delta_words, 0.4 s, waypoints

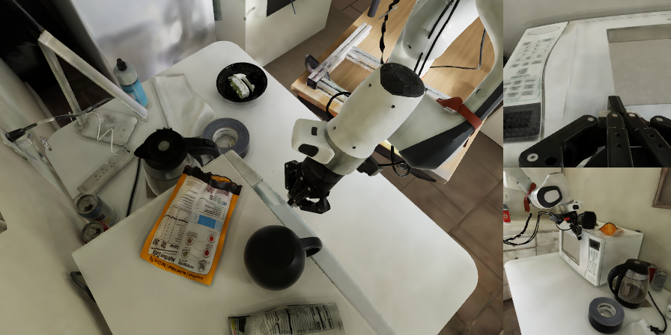R 85 653 242, -37 91 -20, 52 2 -85, 0. Camera 922, 0 89 45, 100 0 0

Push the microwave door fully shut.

R right 14 away 12 tipnear 2 tipleft 1
